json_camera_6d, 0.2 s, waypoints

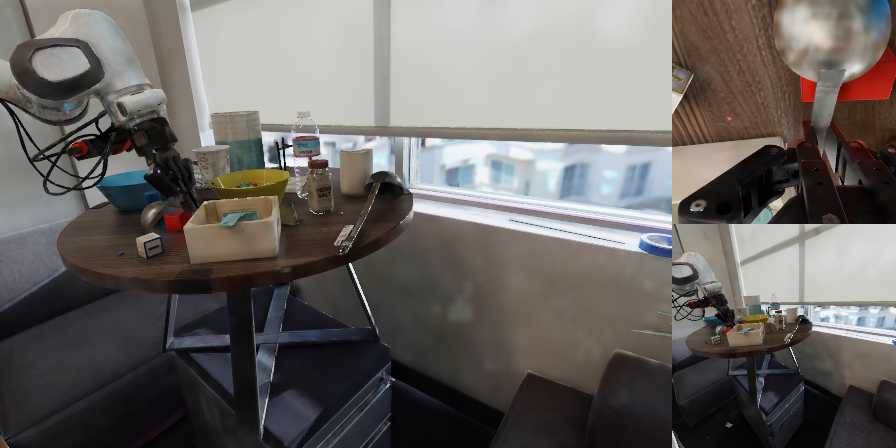R -278 -35 676, 39 88 28, 8 -33 94, 14. Camera 240, -5 -93 -36
{"arm": {"position": [-0.278, -0.035, 0.676], "rotation": [-0.918, 0.345, 0.196, 0.077, -0.331, 0.941], "gripper": 0.014}}

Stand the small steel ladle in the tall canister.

{"arm": {"position": [-0.281, -0.060, 0.670], "rotation": [-0.941, 0.316, 0.125, 0.006, -0.353, 0.936], "gripper": 0.000}}
